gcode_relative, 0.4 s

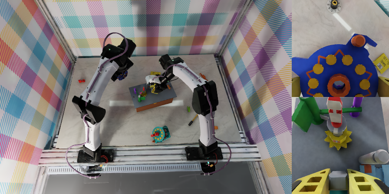R 357 -26 133, -17 61 -78, 96 27 1, 18. L 394 155 278, 44 19 -88, 68 -71 18, 83. Camera -162 21 959, 49 -1 -87, -2 -100 -1

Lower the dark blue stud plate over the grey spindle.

T1 G91 G1 X-1.6 Y0.7 Z-2.7 A0.1 B0.3 C-0.2 S0.0
T2 G91 G1 X0.0 Y0.0 Z0.0 A0.0 B0.0 C0.0 S42.1
